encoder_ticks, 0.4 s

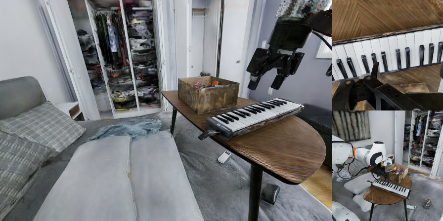R joints 5 -32 0 -147 6 125 4, 418 60 138, 15 10 -98, 0 99 10, 87. Camera 129 445 258, 87 -27 -41, -31 -95 -4
2104,1679,2052,376,2116,3476,2090,87

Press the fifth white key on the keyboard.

2155,1757,2084,397,2155,3468,2093,88
